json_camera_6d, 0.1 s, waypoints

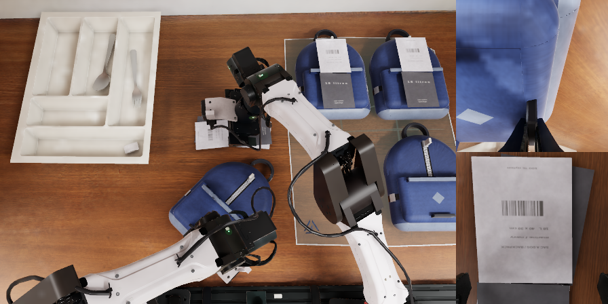R 9 -64 937, -34 31 89, -7 -95 30, 92. L -64 171 797, -29 2 96, -70 68 -22, 6. Camera 896, -2 -32 -95
{"right": {"position": [0.009, -0.064, 0.937], "rotation": [-0.937, -0.041, -0.346, -0.069, -0.951, 0.300], "gripper": 0.092}, "left": {"position": [-0.064, 0.171, 0.797], "rotation": [0.657, 0.730, 0.188, -0.696, 0.683, -0.223], "gripper": 0.006}}

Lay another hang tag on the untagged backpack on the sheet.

{"right": {"position": [0.014, -0.055, 0.944], "rotation": [-0.946, -0.041, -0.320, -0.068, -0.944, 0.324], "gripper": 0.092}, "left": {"position": [-0.065, 0.171, 0.796], "rotation": [0.660, 0.728, 0.188, -0.690, 0.686, -0.232], "gripper": 0.000}}
